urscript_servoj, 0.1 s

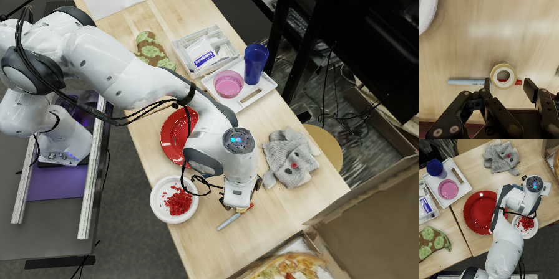R joints -12 27 -15 -104 1 139 33, 614 -313 43, 9 -15 -99, 86 51 0, 58. Camera 504 -529 915, 3 45 -89, 100 -7 -1
servoj([-0.2052, 0.4670, -0.2687, -1.8091, 0.0246, 2.4193, 0.5767])
rq_move(87)

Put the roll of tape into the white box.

servoj([-0.2085, 0.4934, -0.2640, -1.8317, 0.0321, 2.4676, 0.5744])
rq_move(86)
